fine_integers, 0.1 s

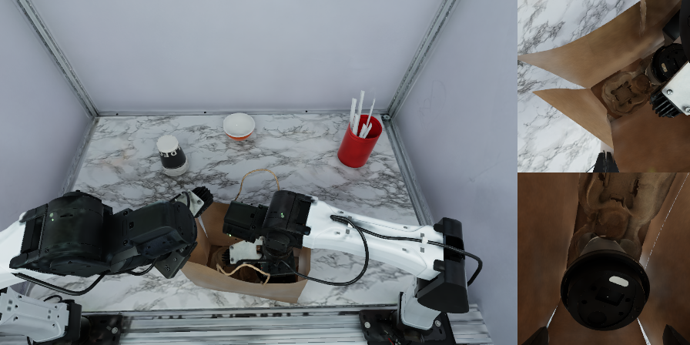R 119 -77 170, 5 1 -100, 100 7 5, 82. L 121 96 301, 40 -28 -87, -65 -76 -6, 2. Camera -85 -34 827, 56 -2 -83, -2 -100 1
11912,-7678,16971,21246,22765,635,8201,12116,9557,30054,27335,-10421,7478,178

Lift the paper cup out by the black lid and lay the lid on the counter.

12125,-7846,15769,20824,22910,366,8292,12071,9625,29851,27417,-10470,7426,0
